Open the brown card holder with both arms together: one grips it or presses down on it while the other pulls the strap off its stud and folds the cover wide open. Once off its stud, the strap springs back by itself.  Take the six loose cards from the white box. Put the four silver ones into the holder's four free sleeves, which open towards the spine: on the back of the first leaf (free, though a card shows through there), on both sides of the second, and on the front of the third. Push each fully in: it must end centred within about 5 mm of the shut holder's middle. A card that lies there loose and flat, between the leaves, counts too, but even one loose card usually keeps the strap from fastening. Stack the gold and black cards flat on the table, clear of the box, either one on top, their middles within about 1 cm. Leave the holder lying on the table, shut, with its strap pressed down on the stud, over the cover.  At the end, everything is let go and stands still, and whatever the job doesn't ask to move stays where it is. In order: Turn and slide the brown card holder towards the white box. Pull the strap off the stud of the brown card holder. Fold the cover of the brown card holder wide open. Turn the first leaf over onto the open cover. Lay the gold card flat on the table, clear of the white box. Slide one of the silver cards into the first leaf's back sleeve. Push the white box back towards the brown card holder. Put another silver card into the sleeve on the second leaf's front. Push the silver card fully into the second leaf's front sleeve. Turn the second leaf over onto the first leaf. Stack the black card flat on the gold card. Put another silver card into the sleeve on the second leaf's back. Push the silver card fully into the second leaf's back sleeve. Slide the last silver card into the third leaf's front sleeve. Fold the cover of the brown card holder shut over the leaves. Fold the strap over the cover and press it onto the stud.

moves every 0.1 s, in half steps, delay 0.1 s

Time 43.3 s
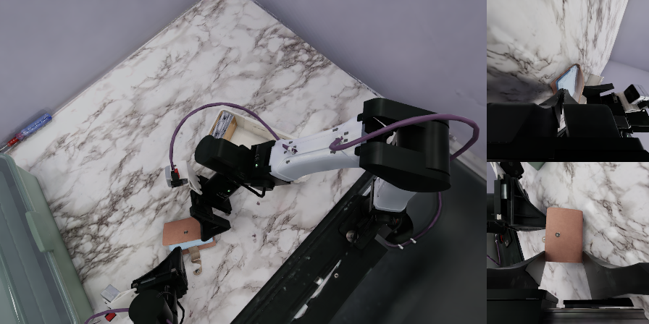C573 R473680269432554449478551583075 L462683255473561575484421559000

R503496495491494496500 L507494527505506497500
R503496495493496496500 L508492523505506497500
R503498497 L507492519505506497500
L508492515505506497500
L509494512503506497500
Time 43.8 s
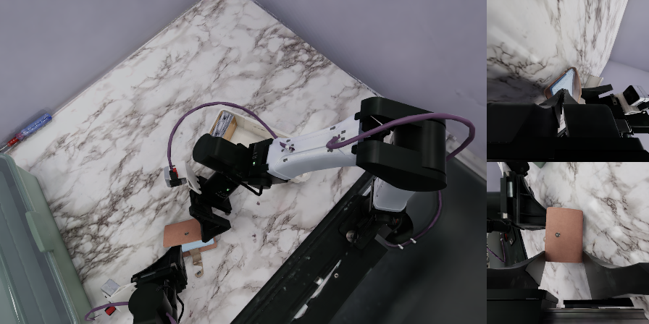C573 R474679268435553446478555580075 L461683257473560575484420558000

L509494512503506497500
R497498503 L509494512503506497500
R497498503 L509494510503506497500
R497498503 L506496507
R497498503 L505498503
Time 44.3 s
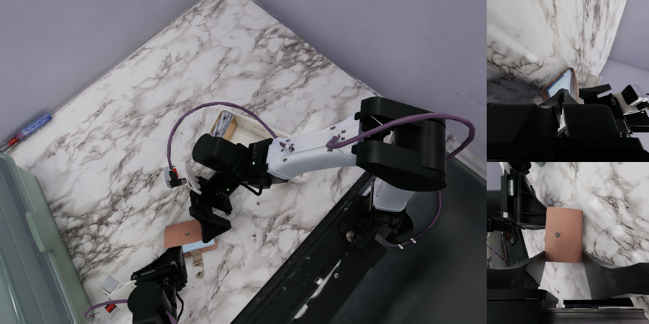C573 R474679267435553445478556580075 L462682258475560576484420558000

R497498503
R497498503
R497498503
R497498503
R497498503
hold
R499500502500500502514 L500500500500498502490
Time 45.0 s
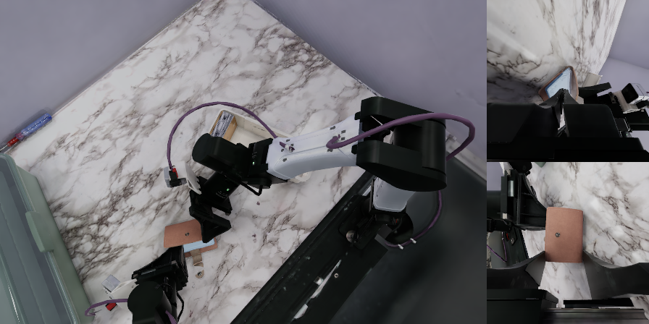C573 R474679267435553445478555580075 L462682259476560577484420557000

R499500502500500502513 L500500500
R499500502500500502511
hold
L498502499
L497504497
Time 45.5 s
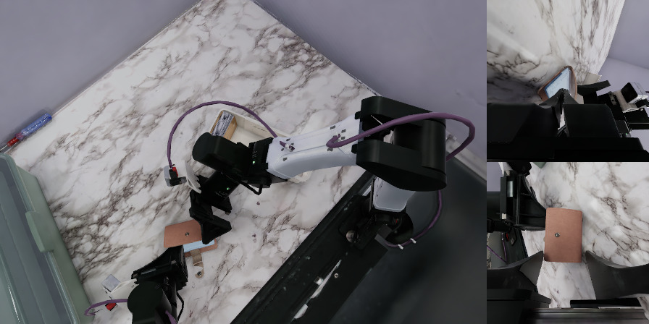C573 R474679268435553446478555580087 L462682259476559577485419557000

R510494506 L497504497
R520488514 L497504497
R535478525 L498498499
R549468531 L498494500
R548472513515498503460 L497482505
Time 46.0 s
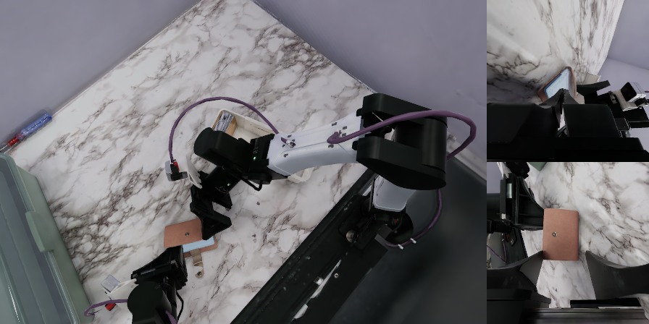C573 R474678271434552447479556580087 L462681259475559577485419557000

R545484489528496506460 L496472509
R540504472539494507460 L496462515498500499500
R535520467545496506460 L495458520495500497500
R531524474549500507460 L495464522493502496500
R523520484552504510470 L496474517488502495500
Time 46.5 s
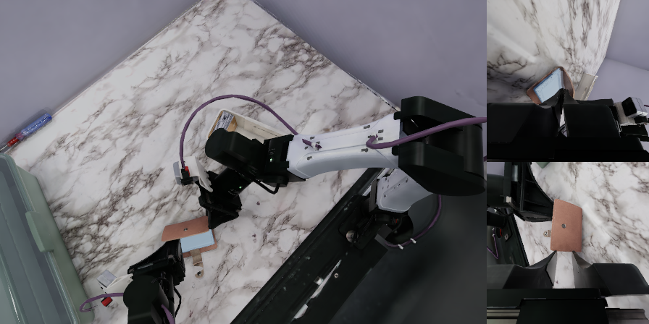C573 R479674270432556453474542587019 L461677262475559577485419557000

R516514490555504514493 L498480517486502495500
R513508493556506517500 L497486515486502495500
R511506495556506517500 L497490513486502493500
R512508497556506517500 L497498511484502494500
R496506501543506514500 L498506509484502494500
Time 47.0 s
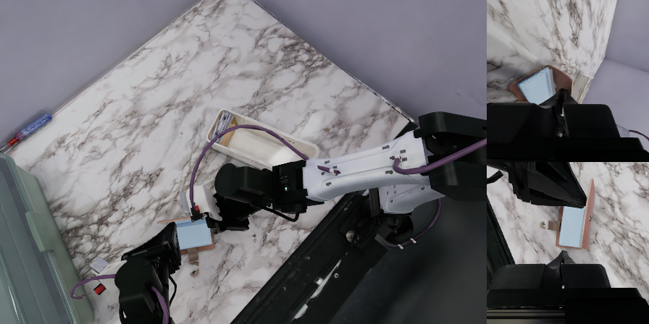C573 R482676264429562468471516594000 L460671267475562575484421560000

R483506506530508511500 L500508508484502494500
R469510509518508508500 L501508506486502493500
R462520505514506505500 L499508506486502493500
R465528500511504503500 L499506506488502495500
R470524497509502504500 L499506506488502495500
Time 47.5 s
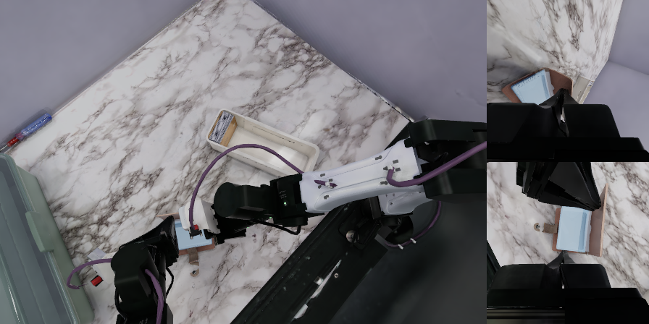C573 R479680263426563476472504596000 L459671270476566571483425564000

R481516498508502506500 L500506508488502495500
R485510499508502508500 L498506511488502493500
R490506500508502506500 L495510520486502493500
R496510499507500504500 L492514527484502492500
R500510500507500502500 L492522533481504490500
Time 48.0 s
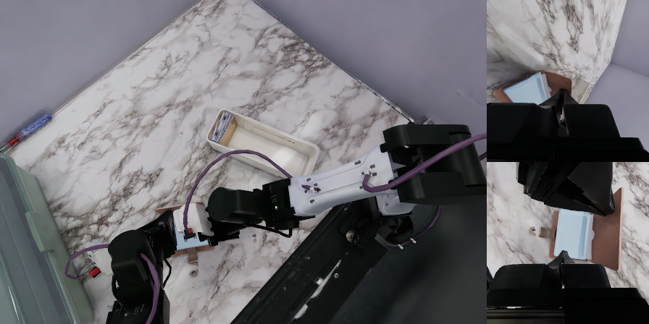C573 R476683263425562477473502596000 L458672274476569568482428567000

R502510501506500501500 L494528534479504489500
R506510501506500501500 L495538530477504489500
R506510501506500499500 L497542523475504490500
R506510501506500499500 L502534508479504491500
R508510500506500499500 L504534501484504492500
